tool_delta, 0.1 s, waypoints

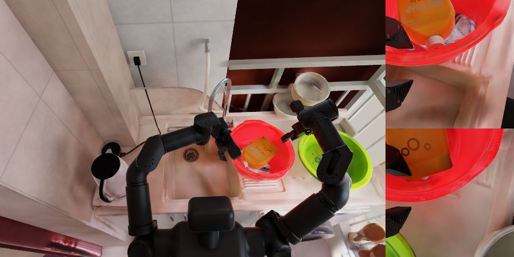R 497 993 598, -12 98 15, 95 7 31, 52. L 179 992 501, 30 95 3, -89 29 -35, 52. Camera 1366, -1 83 56, 100 2 0

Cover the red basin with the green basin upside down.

R477516447494519506501 L490532452501500499515
